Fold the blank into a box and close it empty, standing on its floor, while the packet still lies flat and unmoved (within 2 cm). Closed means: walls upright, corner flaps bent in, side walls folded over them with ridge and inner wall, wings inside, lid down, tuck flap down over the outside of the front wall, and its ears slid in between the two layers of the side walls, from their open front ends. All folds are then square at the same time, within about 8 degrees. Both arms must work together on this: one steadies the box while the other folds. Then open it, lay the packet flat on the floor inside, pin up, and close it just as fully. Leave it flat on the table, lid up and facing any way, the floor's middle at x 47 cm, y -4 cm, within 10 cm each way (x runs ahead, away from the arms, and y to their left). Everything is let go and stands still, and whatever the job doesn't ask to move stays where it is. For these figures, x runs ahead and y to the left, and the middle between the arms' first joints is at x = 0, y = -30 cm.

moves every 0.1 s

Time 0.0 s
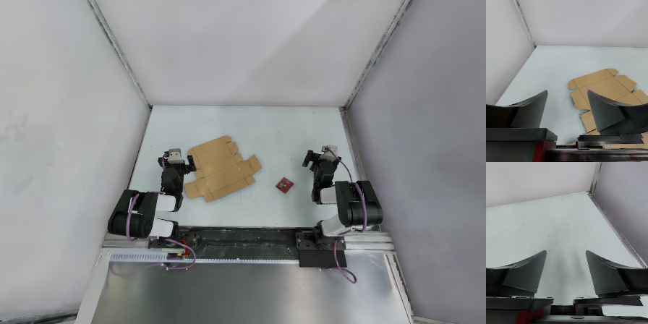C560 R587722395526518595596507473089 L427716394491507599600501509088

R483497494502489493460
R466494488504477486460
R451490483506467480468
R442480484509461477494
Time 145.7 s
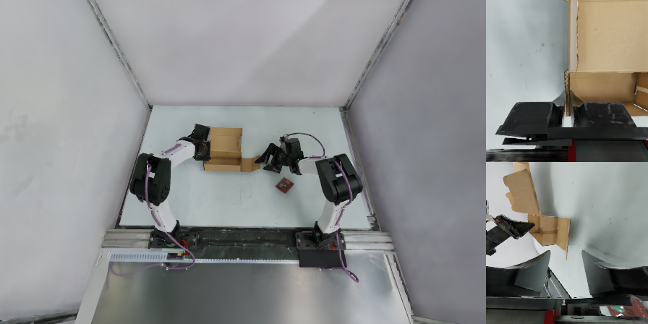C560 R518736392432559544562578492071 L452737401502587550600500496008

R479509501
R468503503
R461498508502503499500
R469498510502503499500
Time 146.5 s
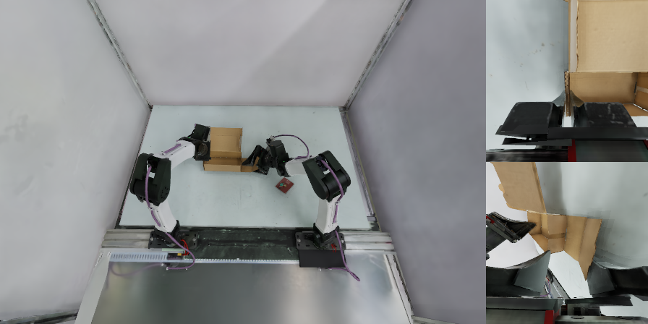C560 R502738391431559543562578492071 L452737401502587550600500496008

R483499509501503498500
R490499508501503498500
R496499509501503499500
R497499508501503499500
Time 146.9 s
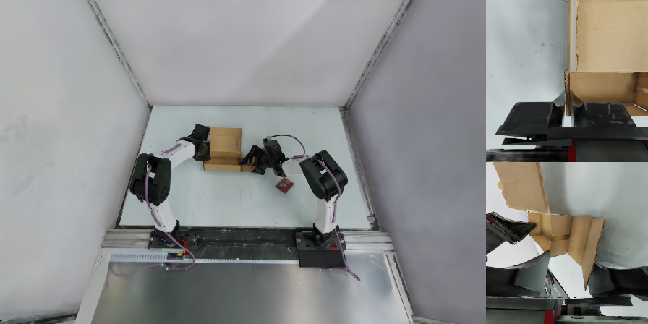C560 R499738391432559543562578492071 L452737401502587550600501496008

R497493508501503499500 L500502498505500500500
R497488508501503498500 L500503496510500499500
R494483512 L500505494514500499500
R492480515 L498504493516500500500
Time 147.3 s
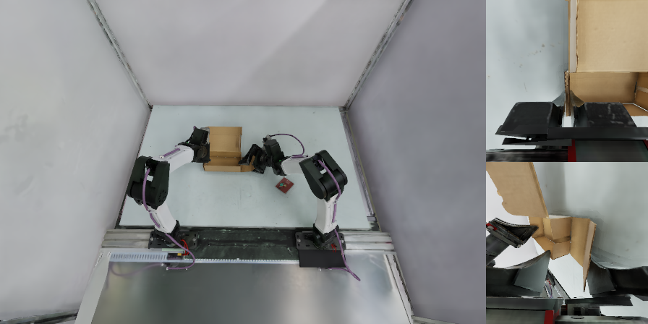C560 R498737393433560544563577491071 L452738401504582557600498496008

R488478514 L498503495512500501500
R487480509 L499501496508500502500
R487487504 L499500497504500502500
R487490502 L499500497502500502500
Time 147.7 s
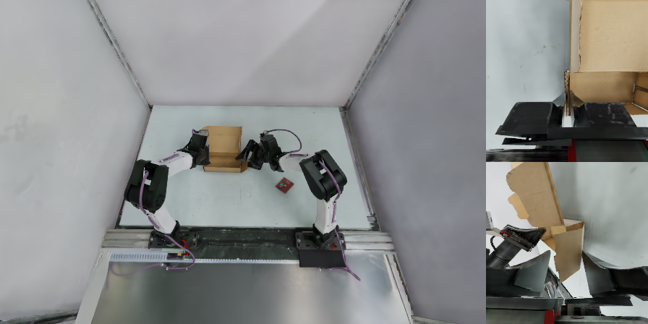C560 R495733395433559545563577492071 L452738400504578563600498496008

R490491503 L499500496
R493492506 L499500496
R494494509 L499500496
R494495511 L499500496
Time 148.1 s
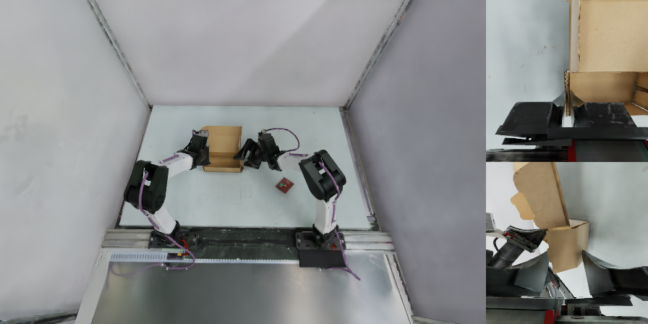C560 R493731396433559545563577492071 L451738400503576564600499496008

R494495512 L499500497
R495496511 L500500498
R496496508
R497496506
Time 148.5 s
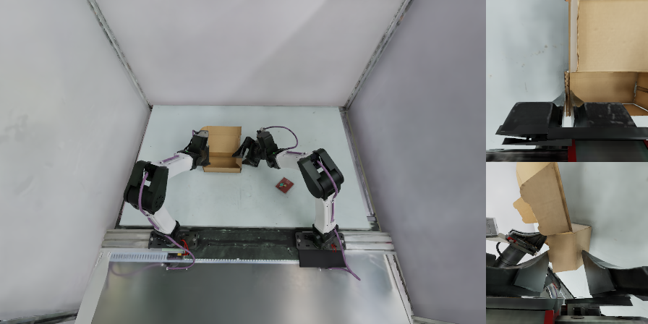C560 R491731398433559545563577491071 L451738400502576564600500496008

R498497504
R498497504
R498497504
R498497504
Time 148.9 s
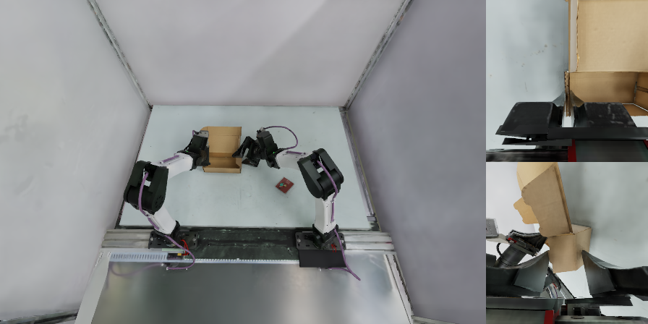C560 R491731398433559545563577491071 L451738400502577564600500496008

R498497504
R498498502
hold
hold
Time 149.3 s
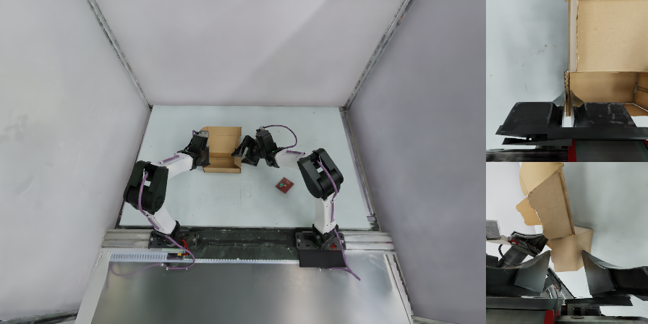C560 R491730399434559546563577491071 L451738400502577564600500496008

hold
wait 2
R506492497500499499500
R512484495500499497500
R520482495501501491500
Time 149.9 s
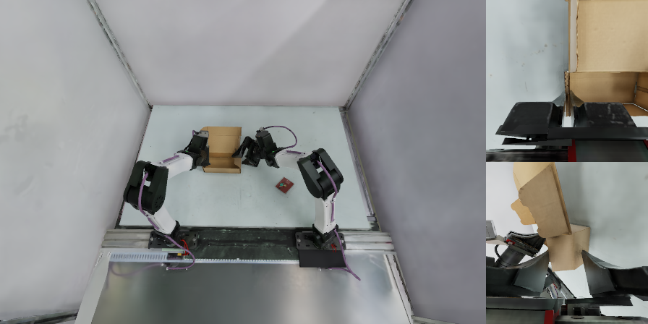C560 R492732397435563543565575489071 L451738400502577564600500496008

R526478497505502486500
R521482500508503481500
R517491501509503478500
R512501502508504476495
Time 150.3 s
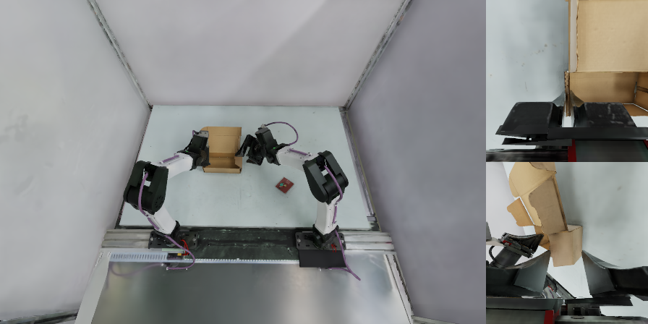C560 R496728398447570548576565489071 L451738399502577564600500496008

R507507497507503474495
R504507498507503473492
R505508501506504473500
R508511502504504478500
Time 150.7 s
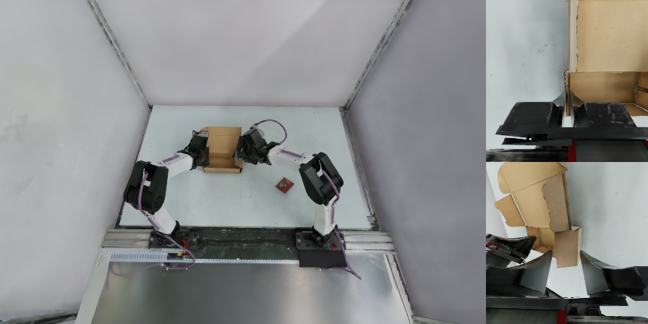C560 R493728397463576554587548493063 L451738399502577564600500496008

R511513501503504477495
R512512500504504475495
R509506501506503472492
R507503499507503470495
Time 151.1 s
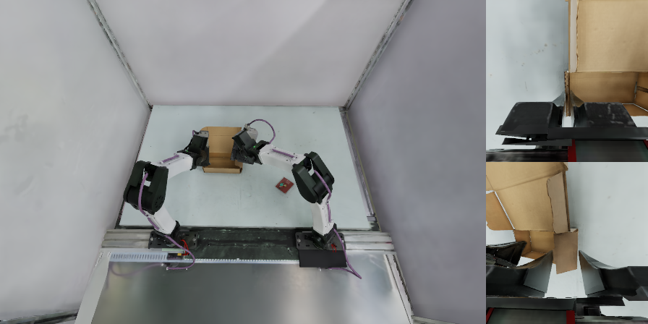C560 R492730397477579557594533492057 L451738399502577564600500496008

R512502498507503469500
R517502499506503468500
R521503500504503474500
R523503501502503481500
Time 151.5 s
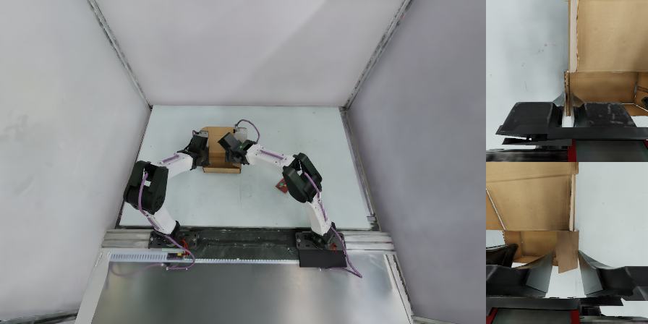C560 R490729397495578562599512493054 L451738399502577564600500496008

R523503500501502487500
R519501501501502491500
R514500502501501494500
R512500502501501495500
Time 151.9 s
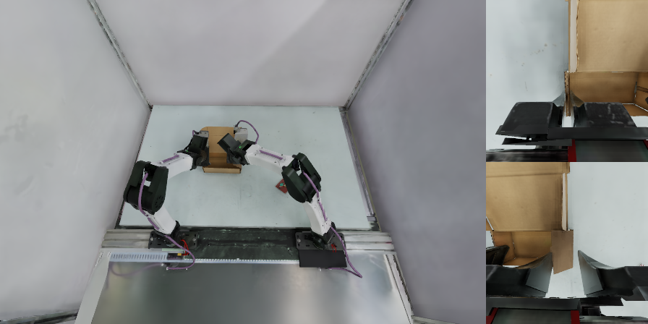C560 R493729397502578563600504492054 L451738399502577564600500496008

R510500501501501496500
R507500500
R504500499
R503500499
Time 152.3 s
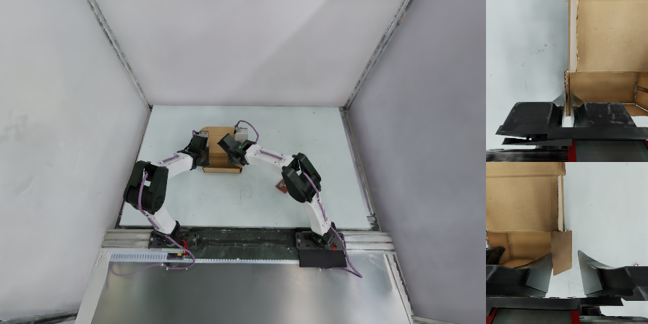C560 R494729397505577564600501492054 L451738399502577564600500496008

R502500499
R501501498
R501501498
hold
hold
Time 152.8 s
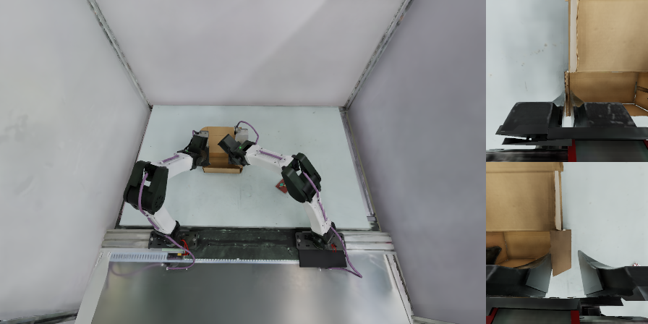C560 R495730396506577563600500492054 L451738399502577564600500496008

R499497500
R498497501
R498496501
R498496501
R498496501
R498496501
R498496501
R498496501
R498496501
R498496501
R494488501501500500500
R491481502
R492475502
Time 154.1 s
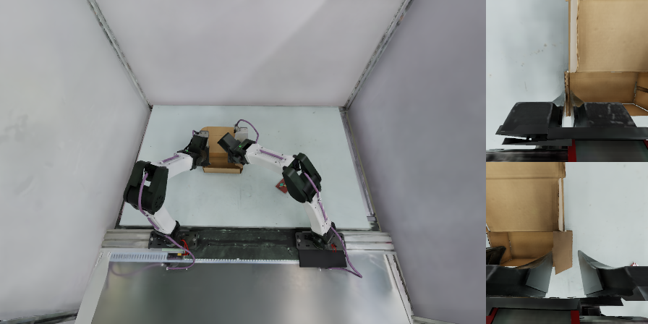C560 R494726397504577564600501492054 L451738399503577564600500496008

R496475502
R501482497499500496500
R504483495498500495500
R510487496498501496500
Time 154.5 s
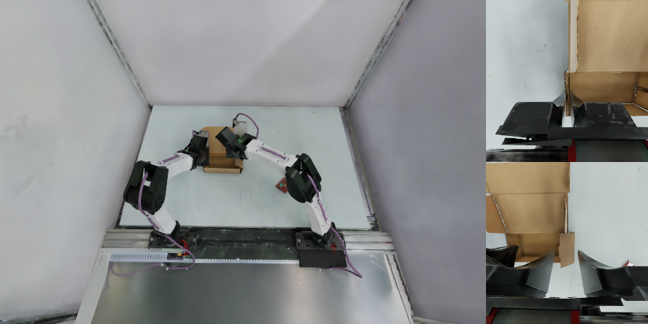C560 R493719398504576565600502492054 L451738399503577564600500496008

R516492496499501496500
R521499496499500496500
R524502496499500497500
R525505498
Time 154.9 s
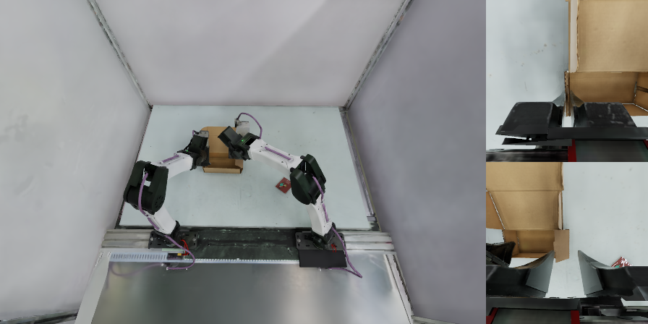C560 R497717396505577564600500492054 L451738399503577564600500496008

R523506502
R515514503
R508521502
R501526502
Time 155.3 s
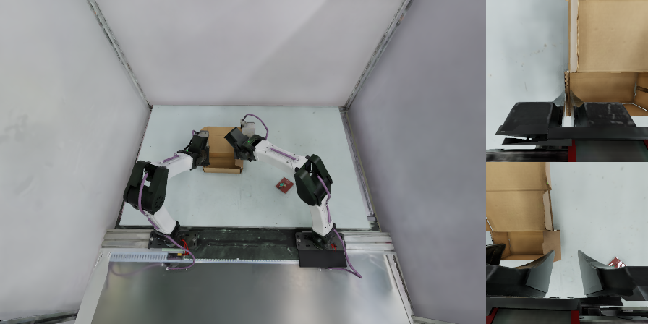C560 R503719396507576564600499491054 L451738399503577564600500496008

R498526502
R491520503
R487518503
R484519501
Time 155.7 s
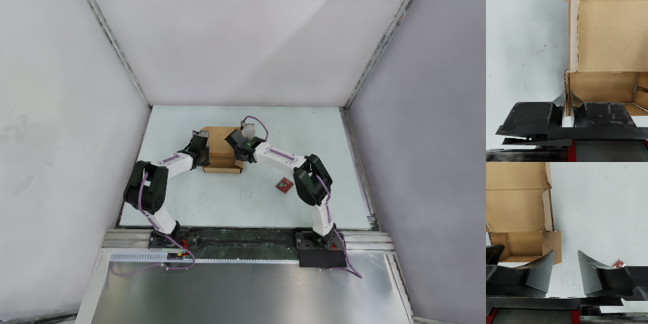C560 R502721397505576565600501491054 L451738399503577564600500496008

R483521502
R484520501498500498500
R486521500498500498500
R489521500498501498500
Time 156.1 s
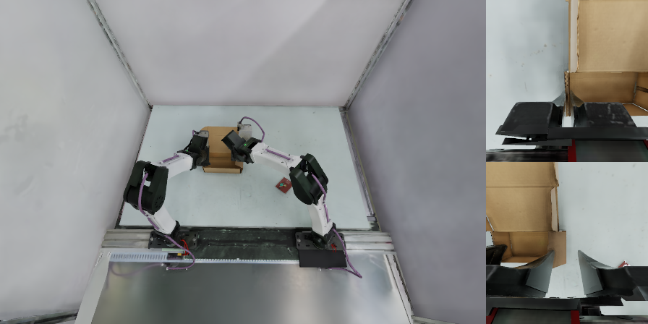C560 R498723397504576565600501492054 L451738400503577564600500496008

R489521501498501498500
R490523502498501498500
R491524501498501498500
R493523501498501498500
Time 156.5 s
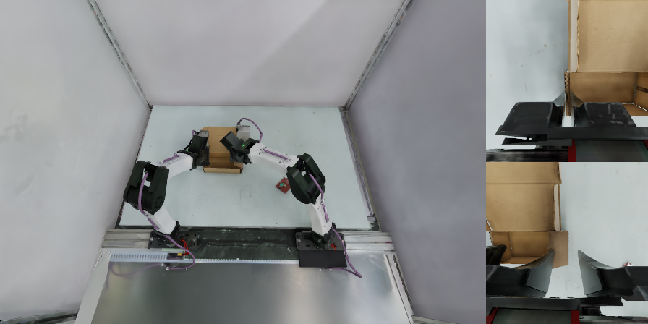C560 R497725397505576565600501492054 L451738400503577564600500496008

R494520501
R494518501
R494517501
R495517501
R495517501
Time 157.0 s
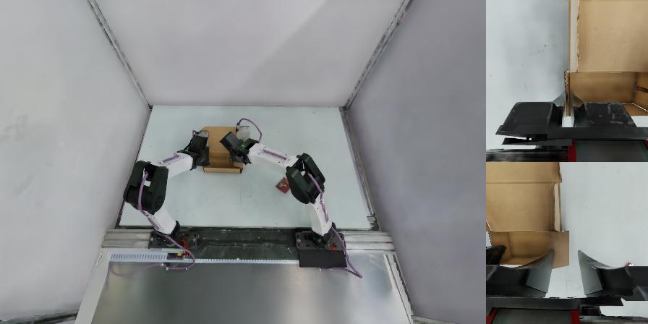C560 R496726397504576565600501492054 L451738400503577564600500496008

R495517501
R496515500
R497509500
hold
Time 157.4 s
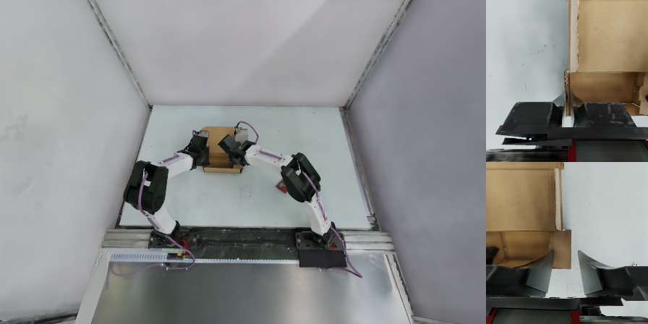C560 R495731396506578563600498492054 L451738400503577564600500496008

R500496502
R501496502
R502498501
R501499500
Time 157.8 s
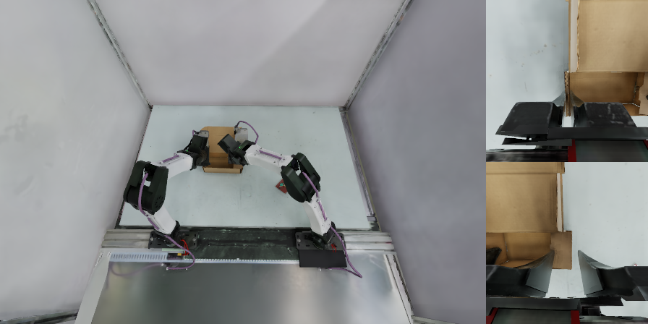C560 R495730397506577564600499492054 L451738400503577564600500496008

R501499500
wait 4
R501503499
R501508499
R500512498500500500491
R500516498500500499491
R502518496499500498494
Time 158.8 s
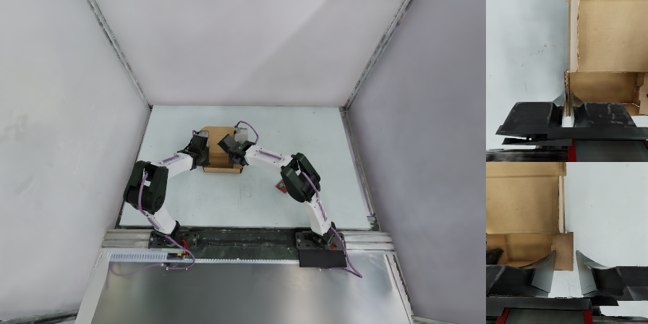C560 R494730398505576565600501491045 L451738400503577564600500496008

R502519496499500498493
R502522495498500498493
R503524494498500498495
R503524494497500497492
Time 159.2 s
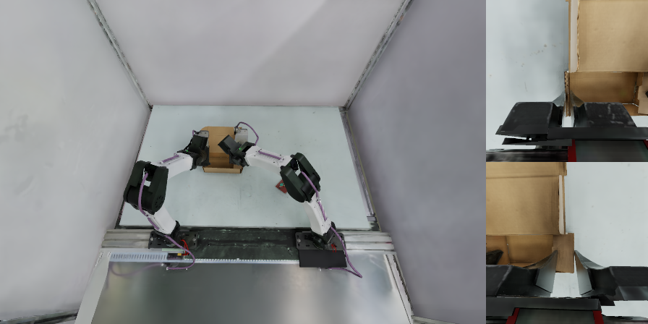C560 R494732398505575566600502491038 L451738400503577564600500496008

R504524494497500497493
R503521494497500497495
R503518494498500497500
R504517494498500497500
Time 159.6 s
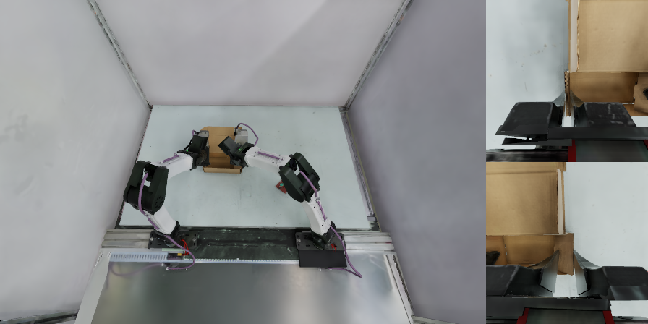C560 R494733398505575565600501491032 L451738400503577564600500496008

R504517494498500497500
R504517494497499497500
R504516494497499497500
R504515494497499497500
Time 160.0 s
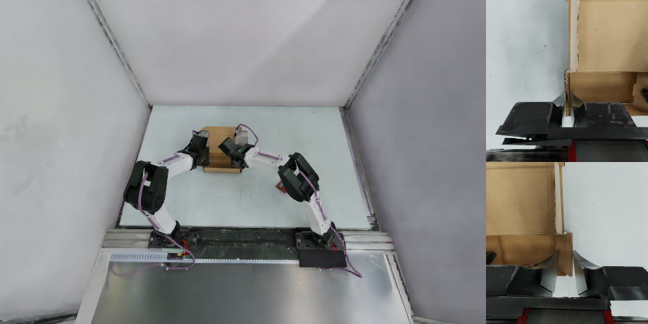C560 R495736398506576565600500491032 L451738400503577564600500496008

R502510495
R500504497
hold
hold
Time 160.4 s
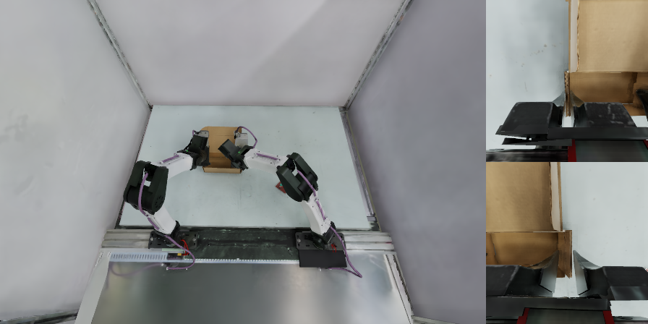C560 R495738397507577564600498491032 L451738400503577564600500496008

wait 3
R500499500500500501494
R500498500500500501494
R500499500500500501488
R500499500500500501488
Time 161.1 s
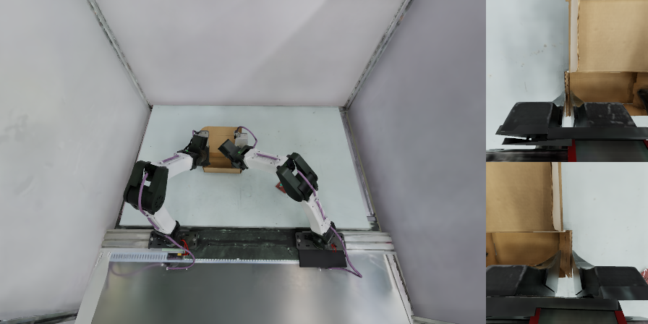C560 R495738397507577564600499491021 L451738400503577564600500496008

R501499500500500500488
R501499500500500500490
R500498500500500500492
R500498500500500500494
